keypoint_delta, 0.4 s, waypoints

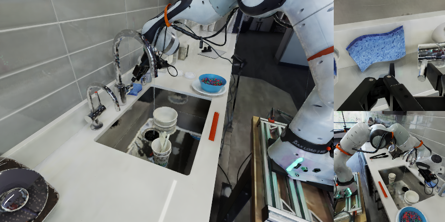R -155 420 845, -53 84 -9, -32 -30 -90, 51. Camera 685, 3 60 80, 100 -6 0

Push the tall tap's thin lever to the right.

R499513513497498492501499500
